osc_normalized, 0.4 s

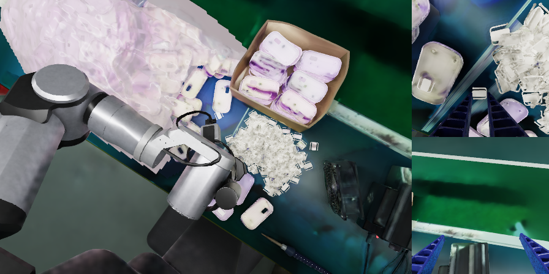R 442 -322 244, 80 20 -57, 26 -97 2, 103. L 201 80 14, 0 0 -100, 69 -72 0, 23. Camera 318 46 754, -10 17 -98, 57 -80 -19

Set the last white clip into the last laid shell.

[0.000, 0.000, 0.000, 0.000, 0.000, 0.000, -1.00, -0.001, 0.002, 0.028, 0.000, 0.000, 0.096, 0.78]
